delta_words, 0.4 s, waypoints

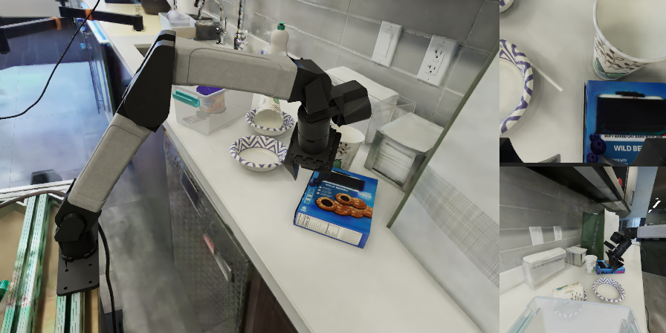R 161 410 568, 23 84 50, 93 -3 -37, 46. Camera 463, 5 56 83, 100 -9 0

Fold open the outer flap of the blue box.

R right 7 down 9 near 6 tipright 2 open 1
